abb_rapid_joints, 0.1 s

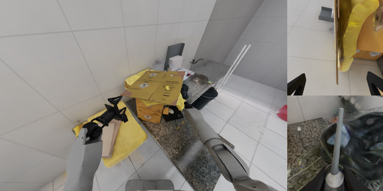R joints -26 -21 18 55 -23 -8 9, 827 -306 124, 92 18 -35, 19 -98 0, 24. L joints -13 16 7 -133 -49 -13 39, 503 190 428, 86 -50 -8, -17 -13 -98, 89. Torso joints -255. Base. Camera 155 60 830, 72 0 -70, 0 -100 0
T_ROB_R: MoveAbsJ [-26.3,-20.8,17.6,54.8,-23.3,-7.8,9.5], vmax, fine, tool0;
T_ROB_R: g_MoveTo 24.4;
T_ROB_L: MoveAbsJ [-13.4,15.7,7.2,-133.2,-49.4,-13.3,39.1], vmax, fine, tool0;
T_ROB_L: g_MoveTo 88.6;
Set_torso [-254.9];
Set_base [0.0,0.0,0.0];

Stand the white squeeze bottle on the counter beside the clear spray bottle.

T_ROB_R: MoveAbsJ [-26.3,-21.1,17.4,55.2,-23.4,-8.1,9.5], vmax, fine, tool0;
T_ROB_R: g_MoveTo 0.0;
T_ROB_L: g_MoveTo 90.0;
